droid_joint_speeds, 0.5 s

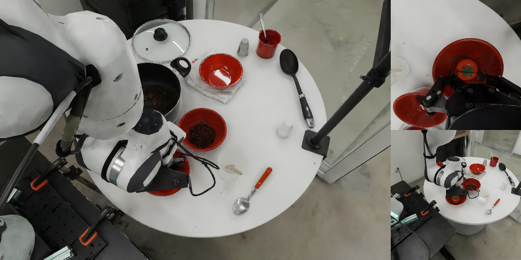R joints -17 46 -5 -139 -30 186 -35, 394 -107 27, 0 0 -100, -72 70 0, 68. Camera 248 -368 871, 34 30 -89, 64 -77 -1

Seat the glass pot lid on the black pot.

[-0.20, -0.46, 0.20, -0.23, -0.01, -0.26, -0.04, 0.23]
